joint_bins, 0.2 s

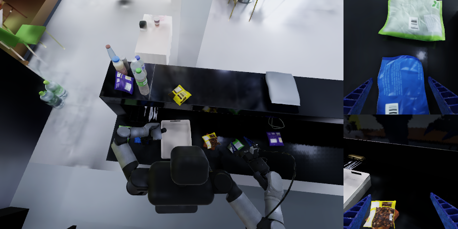R joints 76 -51 -51 -124 11 -42 -9, 237 -424 302, 90 35 -28, 35 -94 -3, 103. L joints -78 51 -97 -103 65 93 -78, 319 315 43, 1 63 -77, 100 -2 0, 102. Camera 54 54 1281, 36 -2 -93, -1 -100 1

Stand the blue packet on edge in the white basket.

128 128 128 128 128 128 128 255 129 127 127 130 127 127 128 255
